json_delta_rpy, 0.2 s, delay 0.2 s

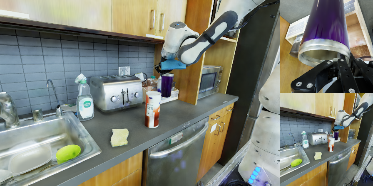R 589 -64 365, 53 -36 -77, 51 86 -6, 10. Camera -28 616 494, 75 -60 -28, -62 -79 4

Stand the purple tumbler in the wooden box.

{"arm": {"position": {"x": 3.1, "y": -3.7, "z": 2.1}, "rotation": {"roll": 0.0, "pitch": 0.0, "yaw": 0.8}, "grip": 0.00}}
